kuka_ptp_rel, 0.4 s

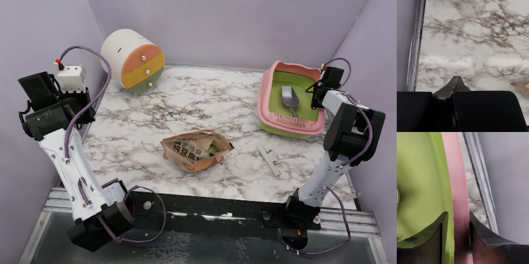R joints -15 110 78 -9 15 -12, 473 -475 101, 63 -43 -65, -28 -90 32, 27. L joints 36 51 70 -59 26 18, 213 386 284, 81 7 -58, 10 -100 2, 0. Camera -184 27 827, 54 3 -84, 7 -100 1

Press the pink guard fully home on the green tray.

R: PTP_REL {A1 -0.14, A2 0.09, A3 0.14, A4 -0.08, A5 0.03, A6 -0.45}
R: GRIP(0.0)
